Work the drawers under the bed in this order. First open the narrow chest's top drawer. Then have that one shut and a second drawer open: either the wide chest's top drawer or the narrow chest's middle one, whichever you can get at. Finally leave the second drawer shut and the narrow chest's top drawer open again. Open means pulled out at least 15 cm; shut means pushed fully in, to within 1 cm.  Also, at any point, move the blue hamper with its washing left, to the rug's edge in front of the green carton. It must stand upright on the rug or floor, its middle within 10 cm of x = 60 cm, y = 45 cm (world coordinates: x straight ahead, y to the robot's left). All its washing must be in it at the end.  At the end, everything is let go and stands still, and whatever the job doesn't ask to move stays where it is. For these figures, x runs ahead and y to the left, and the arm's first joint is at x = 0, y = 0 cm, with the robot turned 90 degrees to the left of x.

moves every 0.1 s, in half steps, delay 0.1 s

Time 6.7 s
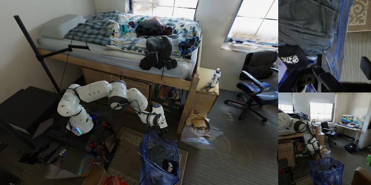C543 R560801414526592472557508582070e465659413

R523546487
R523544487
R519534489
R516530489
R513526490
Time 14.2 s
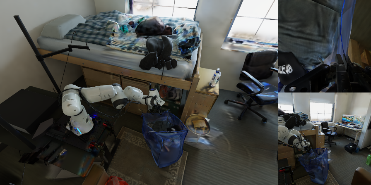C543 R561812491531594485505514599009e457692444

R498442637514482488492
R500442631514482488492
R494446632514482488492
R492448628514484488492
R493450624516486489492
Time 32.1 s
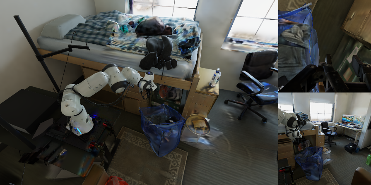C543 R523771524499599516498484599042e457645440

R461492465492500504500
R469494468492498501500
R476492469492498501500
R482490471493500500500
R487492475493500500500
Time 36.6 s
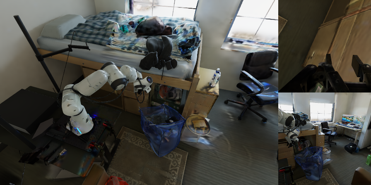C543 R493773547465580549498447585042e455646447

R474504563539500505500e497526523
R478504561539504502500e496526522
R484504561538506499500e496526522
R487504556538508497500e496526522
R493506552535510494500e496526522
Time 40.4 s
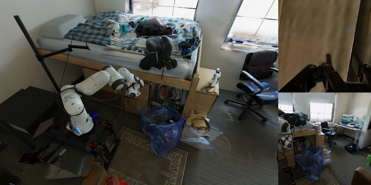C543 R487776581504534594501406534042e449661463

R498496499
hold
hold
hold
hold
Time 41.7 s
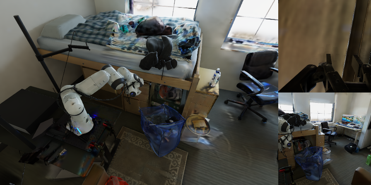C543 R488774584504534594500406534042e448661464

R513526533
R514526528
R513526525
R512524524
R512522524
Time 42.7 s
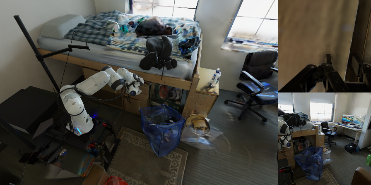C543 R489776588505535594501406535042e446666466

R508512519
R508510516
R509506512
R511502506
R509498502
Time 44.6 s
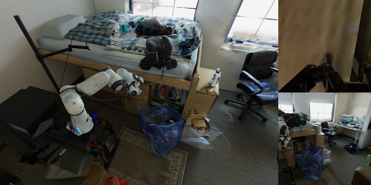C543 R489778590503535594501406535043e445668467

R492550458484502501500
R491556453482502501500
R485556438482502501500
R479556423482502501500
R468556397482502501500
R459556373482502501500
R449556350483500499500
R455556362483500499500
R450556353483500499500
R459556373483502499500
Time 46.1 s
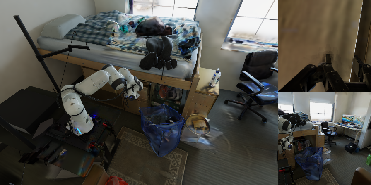C543 R482778571502535594502406535043e451656458

R453556361481502498500
R452556357481504498500
R458556371482504497500
R458554374482504497500
R460556381481504498500
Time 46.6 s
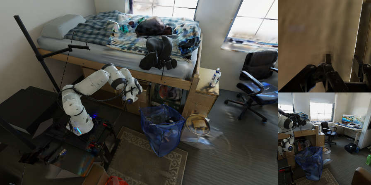C543 R478778560501535594502406535043e453651453

R462554385481504498500
R463554388481504498500
R465554392482504497500
R468554397482504497500
R469554403482504497500
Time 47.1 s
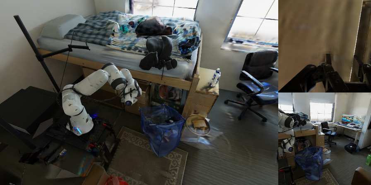C543 R475778554501535594502406535043e454648450

R469554406482504497500
R471554407482504497500
R471554407482504497500
R473554411482504497500
R475554418482504497500
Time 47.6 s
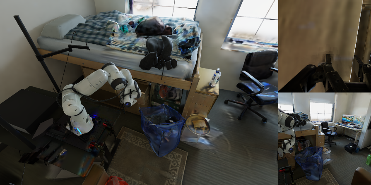C543 R474778550501535594502406535043e454647449

R477554422482504497500
R479554426482504497500
R478554427482504497500
R478554427482504497500
R478554427482504497500
R478554427482504497500
R478554427482504497500
R489546456490504497500
R499538482498504496500
R504532498502504497500
R516532525
R525530550
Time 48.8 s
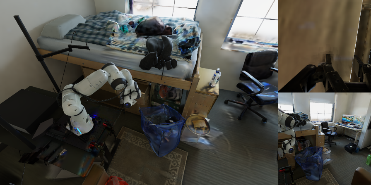C543 R474778550501534594502406534043e454648449

R527530551
R530530563
R533528571494504498500
R531528564494504498500
R532526570494504498500
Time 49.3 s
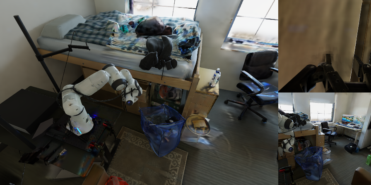C543 R479778564501532595501405532043e453654454

R534526574494504498500
R530524563494504498500
R532524567494504501500
R530522563494502501500
R525522547
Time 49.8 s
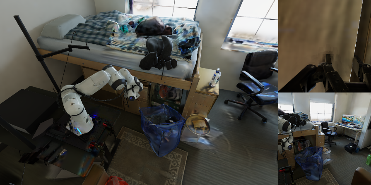C543 R485778578502532595501405532043e450660461

R523518543
R520516536
R514516524
R514512521
R513510520
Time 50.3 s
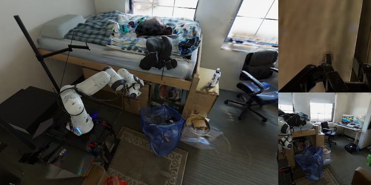C543 R488778585502533594501405533043e447666465

R510510513
R510508510
R510506510
R508506506
R508504506
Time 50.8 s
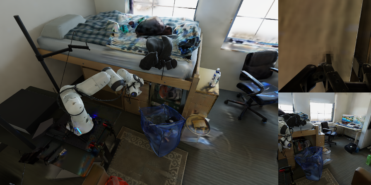C543 R489778588502533594502406533043e446668467

R506502505
R508500506
R508500506
R508500506
R508500509
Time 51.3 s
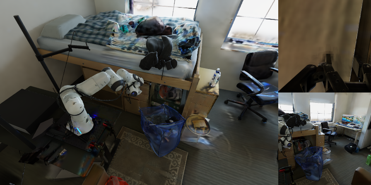C543 R490778590502534594502406534043e445669467

R508500506
R506500505
R506500505
R506500505
R506500505
R506500505
R506500505
R506500505
R506494499
R502488494
R500484487
R496478479
R490474464
R485470451
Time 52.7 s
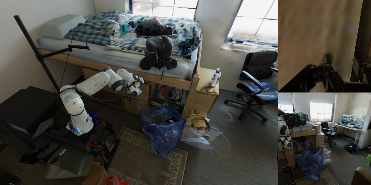C543 R490778590502534594502406534043e445668467

R459472438
R433472433
R430472441
R414472461
R408472482
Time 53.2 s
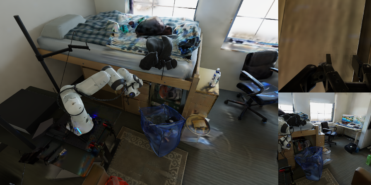C543 R482779583502536593503407536043e447663465

R404472494505500496500
R401474504505500496500
R400478511504500495500
R402480516504502495500
R424476510504502495500
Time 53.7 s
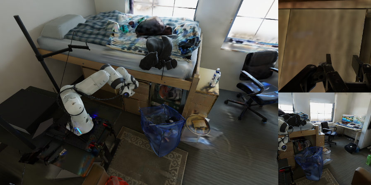C543 R465780587502536593503407536043e445661467

R426478511504502495500
R427480512502502494500
R419484516502502494500
R433484512502502494500
R428486515504502495500
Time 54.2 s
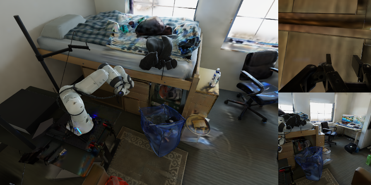C543 R451781592501536593503407536043e441661471

R428488518504504495500
R420492522505504494500
R436492514505504494500
R436494521504504495500
R438494528502504494500
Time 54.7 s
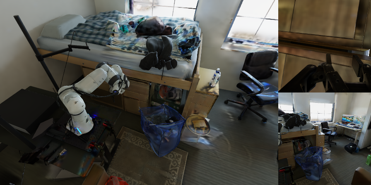C543 R437782597500535594503407535043e436662476

R434492540502504494500
R449492534502504494500e490516510
R448494541502504494500e489522511
R455496541502506494500
R460500542499506494500
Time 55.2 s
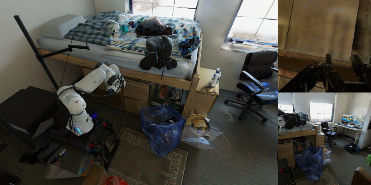C543 R425781605501533594503406533043e431665480

R459500539496504495500
R470498530496504495500
R485496529496504495500e496522502
R498496526496504495500e501524498
R508496526496504495500
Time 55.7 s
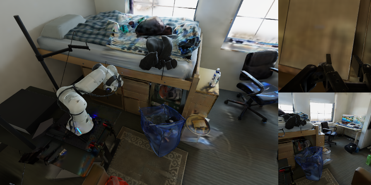C543 R418782612501533594503406533043e428670482

R511498521496504495500
R507498520496504495500
R503496520
R499494522
R497494520
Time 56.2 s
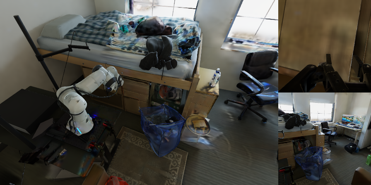C543 R419783615502533594502406533043e426674483

R498492516e501512498
R500492510e506508495
R502492504
R504492501
R504492498
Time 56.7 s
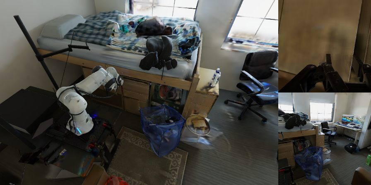C543 R418783617502533594502406533043e425676484

R504490498
R504490498
R504492495
R501496496
R498500496
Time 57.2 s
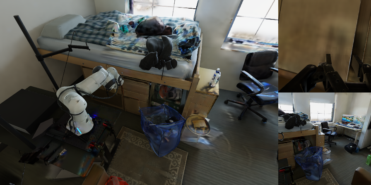C543 R419782618504534594501406534043e426676483

R496500495
R495500496
R497498498
hold
R501496498
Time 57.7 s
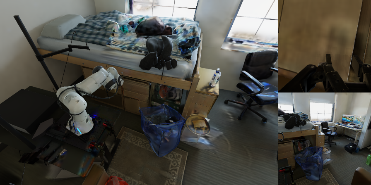C543 R419782617503535594501406535043e426676483

R501496498
R501496498
R500494500
R499494502
R499494502
R499496502
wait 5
R504500508
R508500516
R510500523
R512502530
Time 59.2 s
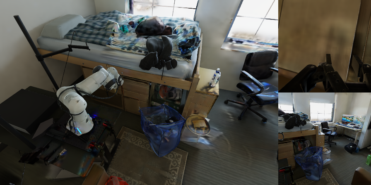C543 R419781618504534594501406534043e426676483

R512508534
R507514533
R505522529
R505526526
R507530523
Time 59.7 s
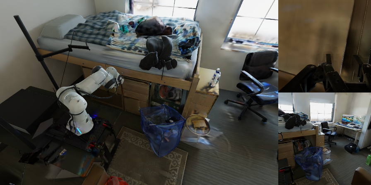C543 R421779622504533594500406533043e424677484

R510526523
R513522525
R513518525
R514514524
R513510523
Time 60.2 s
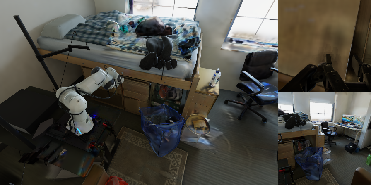C543 R420782623504535594500406535043e422680485

R513508520
R512506517
R512504517
R511504516
R512504514
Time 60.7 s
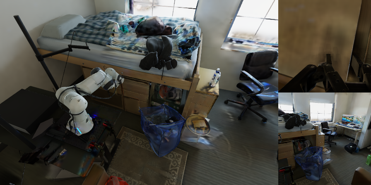C543 R420782624503535594501406535042e420682485

R514502511
R518500509
R519496505
R513496503
R509494502
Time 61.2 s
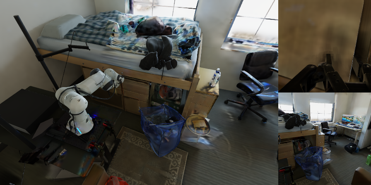C543 R421783625503535594501406535043e419684486

R508494503
R506494502
R506496499
R505498496
R505500496
R505500496
R505502496
R505504496
R503506492
R503510490500502500500
R499516484497502500500e500492503
R499524479494502501500e499490502
R495534471490502500500
R492544464487502500500
R492550458484502501500
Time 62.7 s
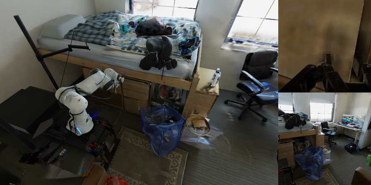C543 R421783625503535593501407535043e418684486

R488556453482500501500
R483556437483500502500
R477556422484500501500
R468556397484498501500
R458556374483498499500
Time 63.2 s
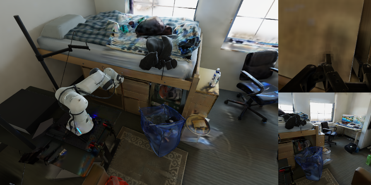C543 R421783625504536593503407536043e419682486

R450556353483496499500
R455556365481496498500
R451556354481494498500
R458556371480496497500
R460556375481496498500
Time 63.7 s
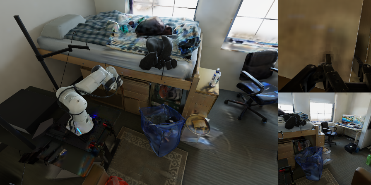C543 R417783615504535594503406535043e425674484

R455556362481496498500e546456470
R460556375482496497500e545468471
R453556361481498498500
R460556375481498498500
R459554373480498497500
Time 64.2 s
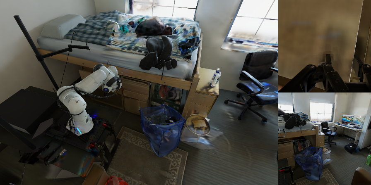C543 R414783607503535594503406535043e430669481

R454554363480498497500
R460554375480498497500e543484467
R457554369480498497500e548488461
R456554367481498498500
R458554371482498497500
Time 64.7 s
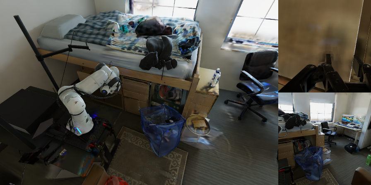C543 R410783597503536593503407535043e436666477

R458554374482498497500
R460554381482498497500
R464554386481498498500e536502467
R466554393481498498500e537508465
R468554397481498498500
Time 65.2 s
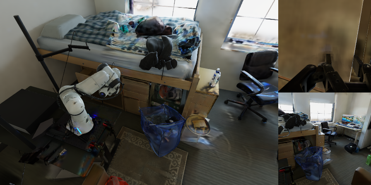C543 R407783589504535593503407535043e440665473

R469554403482498497500
R471554407482498497500
R472554408484498498500e533522467
R473554414484498498500e534526466
R475554418484498498500
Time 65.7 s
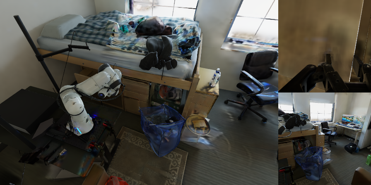C543 R406783586503536593503407536043e442665471

R477554424484498498500
R479554429485498496500
R480554431485498496500
R480554431485498496500
R480554431484498498500
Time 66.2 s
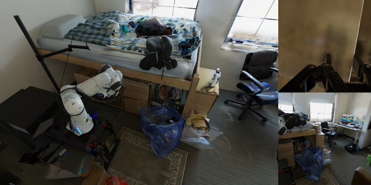C543 R405783584503537593503407537043e444666469

R480554431486498499500
R480554431486498499500
R491546460494498498500
R500536487501498498500
R506532502505500496500
R515532529
R524530551
R525530550
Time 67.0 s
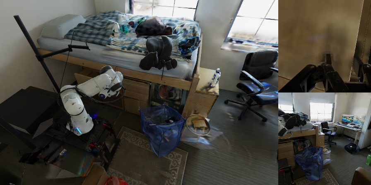C543 R407783589503532595501405532043e444669469

R529530560
R530528566
R528528562494500501500
R530526566494500501500
R532526573
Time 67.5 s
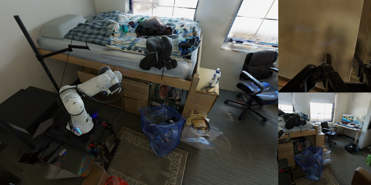C543 R412783602503532595501405532043e438674474

R528524562
R528522565
R528522562
R523522548
R521518544e451530528
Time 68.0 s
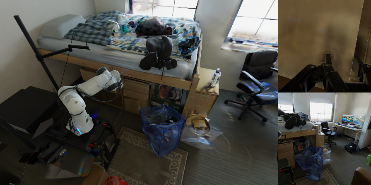C543 R417783615503533595501405533043e431679479

R519516537e452526526
R515516527
R513512523
R511510519
R509510515
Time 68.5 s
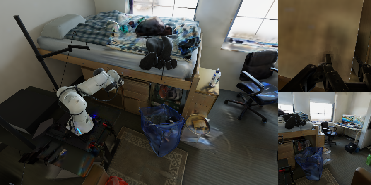C543 R420783621503533594501406533043e425683483

R507508513
R507504513
R505504509e477500513
R505502506e477496513
R504500508
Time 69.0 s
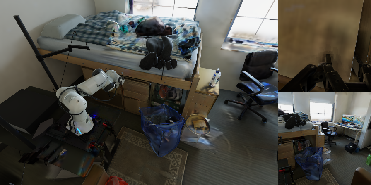C543 R421783624503533594502406533043e422685484

R504500505
R502500504
hold
R500500503
hold
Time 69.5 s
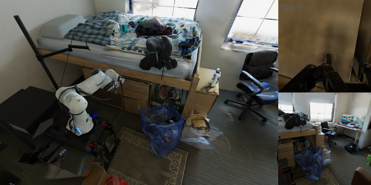C543 R422783625503534594502406534043e420685485

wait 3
R500494497
R499488494
R496484489
R492478481
R487476467
R483472454
R481472427
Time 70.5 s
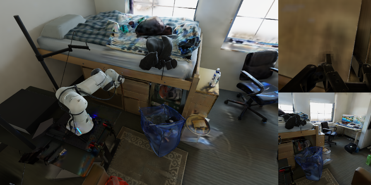C543 R421782624503534594503406534043e422683484

R482472403
R486476411
R499476400
R509472393
R506472406
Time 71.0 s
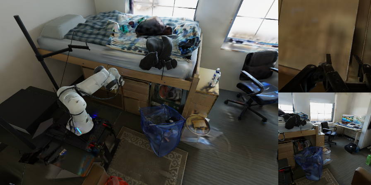C543 R422781614503534594503406533043e431674480

R525472408
R540470412
R548470415e561440444
R558470418e560446442
R561472421
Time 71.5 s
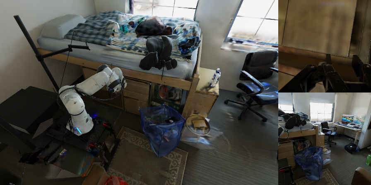C543 R433779602505535594502406535043e440668473

R561472424
R532474442
R532476446
R532478449
R544480446499494502500
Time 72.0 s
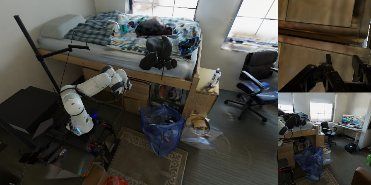C543 R447778595506533594501406533043e447666466

R531482450
R540486448496496502500
R543488447496496502500
R553490448496494502500
R537490455496494502500
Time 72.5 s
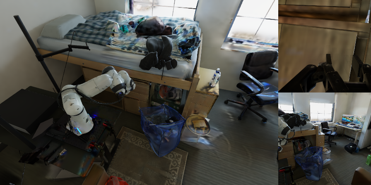C543 R460777589505532594501405532043e451665461

R541492456495496504500
R546494457495496504500
R557494456496496502500
R539494462
R545494464
